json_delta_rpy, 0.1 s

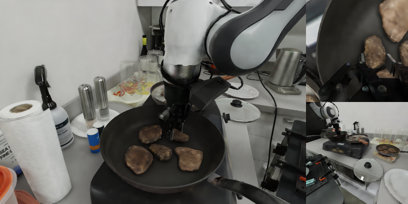R 468 295 159, 1 -1 -100, 4 100 -1, 42. Camera 257 649 481, 56 -68 -48, -77 -64 1

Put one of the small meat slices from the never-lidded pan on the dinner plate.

{"arm": {"position": {"x": -0.1, "y": 0.1, "z": 10.6}, "grip": 0.03}}
